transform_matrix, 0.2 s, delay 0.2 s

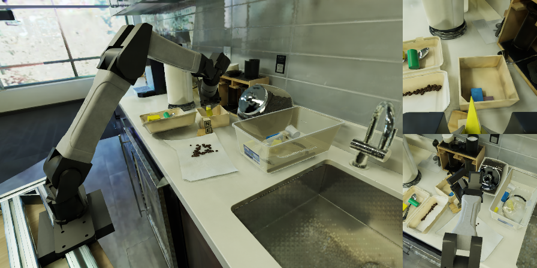R 536 210 122, 36 72 -60, 90 -43 4, 20. Camera 73 -462 418, 47 76 -45, 83 -56 -6
matrix: 0.227 0.903 0.364 0.536 0.553 -0.427 0.715 0.210 0.802 0.039 -0.597 0.122; gripper: 0.020

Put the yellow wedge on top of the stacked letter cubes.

matrix: 0.258 0.904 0.341 0.530 0.548 -0.428 0.719 0.210 0.796 0.002 -0.606 0.107; gripper: 0.000
